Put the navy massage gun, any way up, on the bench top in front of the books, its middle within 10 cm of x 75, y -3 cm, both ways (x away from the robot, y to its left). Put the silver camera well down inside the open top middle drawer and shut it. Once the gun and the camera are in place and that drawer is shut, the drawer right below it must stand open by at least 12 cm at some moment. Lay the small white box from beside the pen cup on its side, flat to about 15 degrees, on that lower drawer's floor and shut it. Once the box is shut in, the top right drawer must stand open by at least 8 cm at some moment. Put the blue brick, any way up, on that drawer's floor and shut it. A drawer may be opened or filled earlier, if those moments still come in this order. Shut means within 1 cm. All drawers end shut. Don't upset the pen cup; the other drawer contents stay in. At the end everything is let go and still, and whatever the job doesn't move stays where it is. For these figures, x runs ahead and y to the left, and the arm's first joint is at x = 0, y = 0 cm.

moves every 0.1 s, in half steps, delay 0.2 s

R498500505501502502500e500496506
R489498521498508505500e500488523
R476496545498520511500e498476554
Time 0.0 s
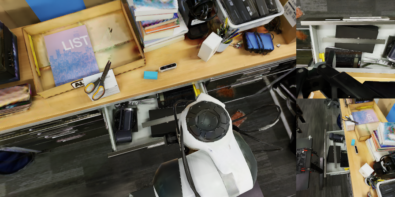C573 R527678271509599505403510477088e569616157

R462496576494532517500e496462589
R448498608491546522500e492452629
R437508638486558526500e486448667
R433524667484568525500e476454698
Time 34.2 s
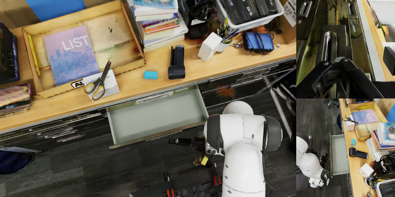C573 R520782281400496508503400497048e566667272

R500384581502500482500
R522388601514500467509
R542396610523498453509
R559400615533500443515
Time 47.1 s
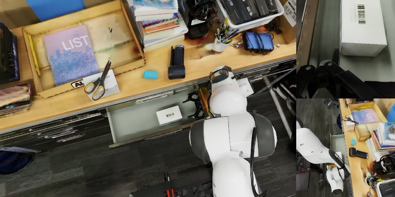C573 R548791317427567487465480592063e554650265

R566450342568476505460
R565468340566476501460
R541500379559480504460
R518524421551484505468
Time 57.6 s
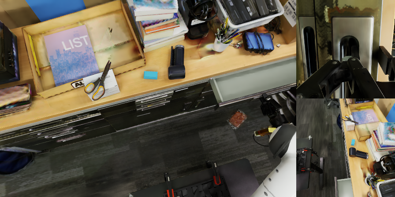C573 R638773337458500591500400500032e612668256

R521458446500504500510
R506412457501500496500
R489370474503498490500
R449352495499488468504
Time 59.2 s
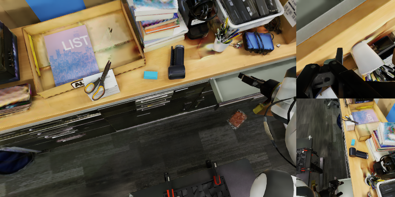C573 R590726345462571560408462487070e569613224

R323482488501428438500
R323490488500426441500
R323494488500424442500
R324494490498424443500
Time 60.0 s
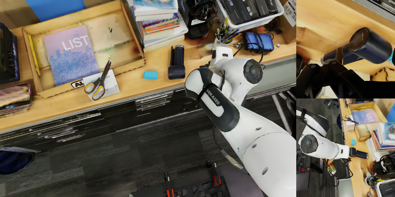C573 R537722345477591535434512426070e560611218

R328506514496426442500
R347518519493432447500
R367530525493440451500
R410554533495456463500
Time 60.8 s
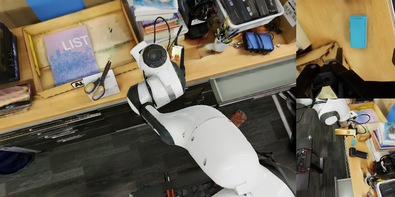C573 R497729347500596528491528404070e544618230

R503544525498492494500
R502516518499492496500
R503500514499492498500
R503498509499492498500
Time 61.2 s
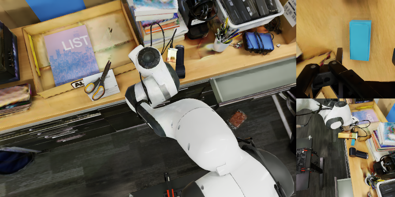C573 R496739350502596527492527404070e540623236

R504500505499494498500
R503504501
R500504500
R499504498
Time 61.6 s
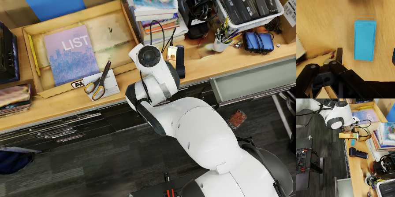C573 R497738351502596527494527404070e540623236

hold
hold
hold
hold
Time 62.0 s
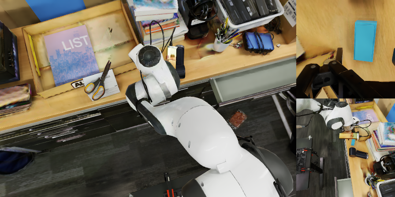C573 R497739351502596527495527404070e540624237

hold
R503518503
R507538508
R507550512
R502556516
R498540518
R495522515
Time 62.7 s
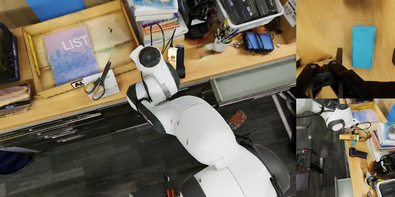C573 R498745351503597525495525403070e539625239

R493508511503500503460
R493500509503500503460
R492498507503500503460
R496500506503500503460
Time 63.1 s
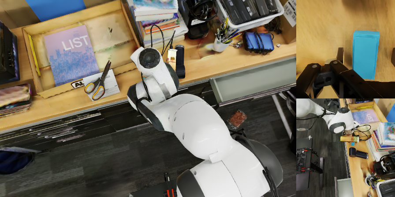C573 R498747352504597525495525403058e538627241

R497502503501500504460
R498504501501500502460
R499504498501500502467
R499504496498500501467
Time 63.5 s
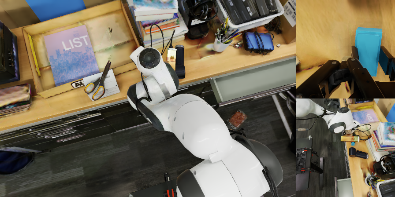C573 R498747354503596527495527404033e538627241

R501504496498500501467
R501504496
R502464476
R502424459
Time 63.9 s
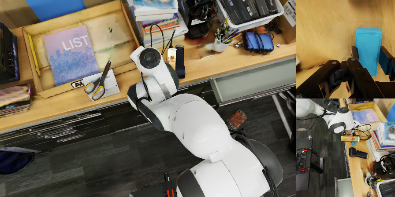C573 R498747354502596527495527404033e538627241

R506386440
R512356421
R536358406
R560372397
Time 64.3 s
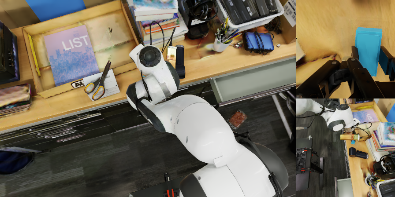C573 R497734350500596527495527404033e542622234

R605408391499504496490
R639436390499506496490
R670472411495516498490
R685496430492528501490
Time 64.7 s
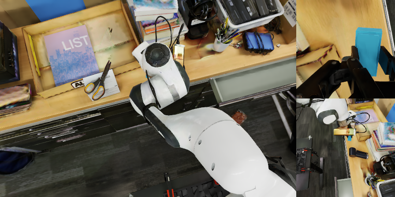C573 R508720340501596527492527404033e551613223

R689518463491540503490
R684532486489550506490
R675542502488558509490
R668546511489564510490
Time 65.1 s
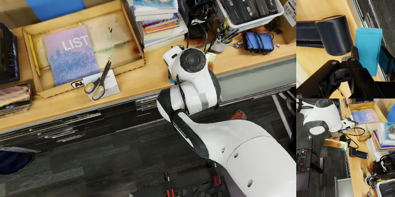C573 R537723336504598522473522406033e559611218

R664550519487566511490
R663552526487566511490
R662550535486566509490
R663548538486566509490
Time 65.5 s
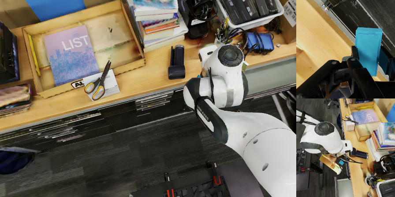C573 R560730338503599516447515416033e561612222

R664548540484566508490
R664548540484566508490
R652558543484562508490
R639568543486558507490
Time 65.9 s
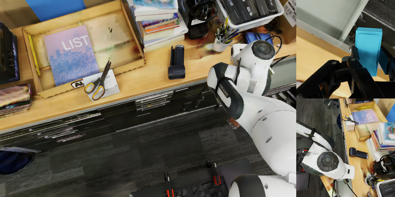C573 R590739343501600509420506440033e563618235

R598600541489542504490
R566628540490530502490
R529648534492518501490
R510656535496510499490
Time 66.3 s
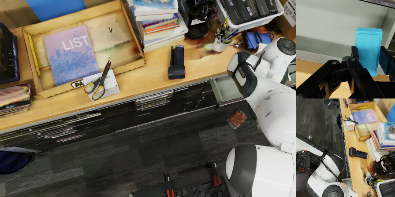C573 R606754346499600504409501458033e565629248

R504644528
R504628522
R505592519
R506564517
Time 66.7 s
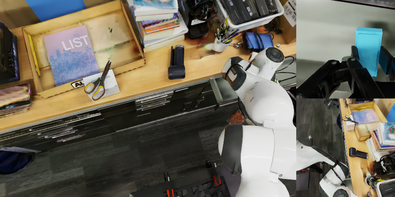C573 R606776348499600502408500461033e566639258

R504536518
R504520518
R502510516
R502516512
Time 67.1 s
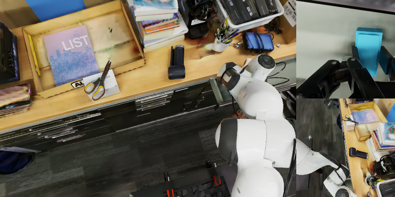C573 R607785348500600502408500461033e567646263

R502516510
R502516510
R501516508
R501516508
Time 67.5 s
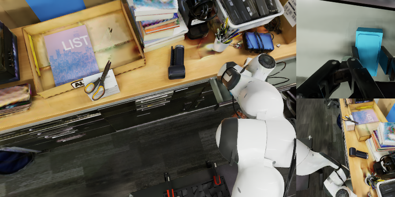C573 R607785349499600502408500461033e568646263

R501516508
R501516508
R501516508
R501516508
R501504508
R501494508
R501488508500498500520
R501482508500498500520
R502432506500498500525
R503382501500500500519
R508354476501504502505
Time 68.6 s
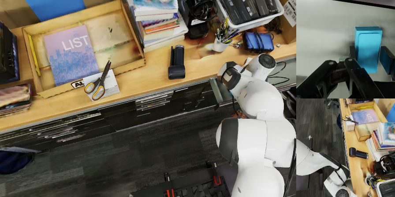C573 R607783350499600504408501461051e568643261

R511340447499508504500
R518376391502520510470
R522418345504530516476
R523462317508536521460
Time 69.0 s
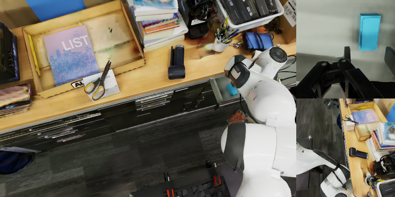C573 R611765347497600507406500465046e570634254

R524486310511540524462
R512522351512534521468
R497548397511526517477
R481562460509518512486
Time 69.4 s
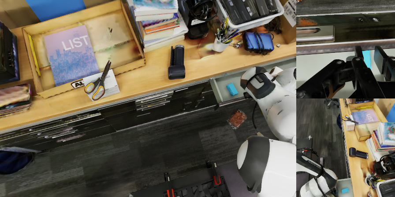C573 R617765326489599512402491482014e573626245

R474572503506512506495
R474552535503506503500
R478530551
R488510560
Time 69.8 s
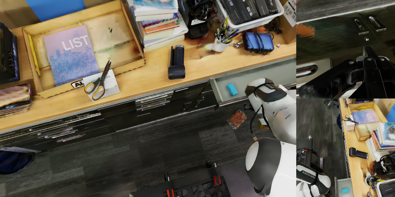C573 R614775320485597517401486490000e576627245

R492496560
R489496564504506505500
R483498566504506511500
R471502596512512528500
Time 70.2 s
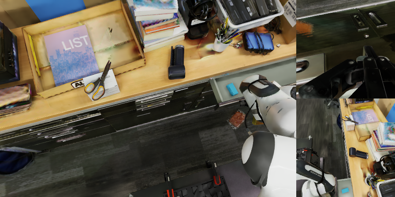C573 R613777328485597518402486489000e577631250

R460506625523518545500
R457508644528520554500
R457510650531518555500
R463508633523512540500
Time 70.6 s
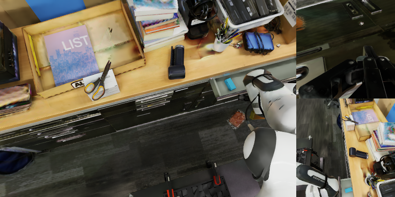C573 R609779340469590529405469496000e582636253

R471506613517508528500
R475500588510502516500
R479494570506500511500
R481490554503500508500
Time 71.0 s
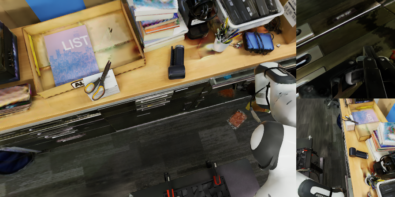C573 R605781353459583538410457497000e587643257

R484488544500500506500
R485488540
R486488537
R486488533
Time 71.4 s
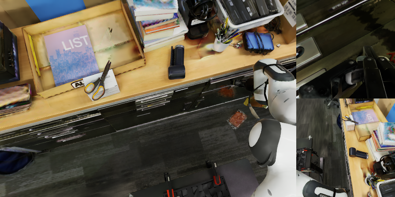C573 R604781358458582539410456497000e588646259

R489488528
R489488523
R490488519
R491490516
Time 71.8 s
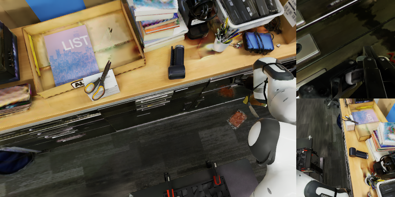C573 R604781360457582539411455497000e588647260

R491492512
R491492512
R491492512
R491492512
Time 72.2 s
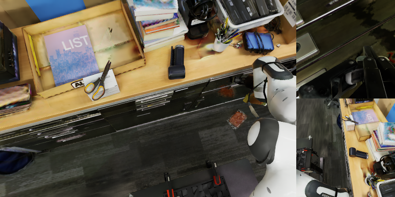C573 R604780360457582538411455497000e587647260

R501484474493500492500
R513474438485500482500
R521460407477500472540
R528446379471500466540
R526434367467500463540
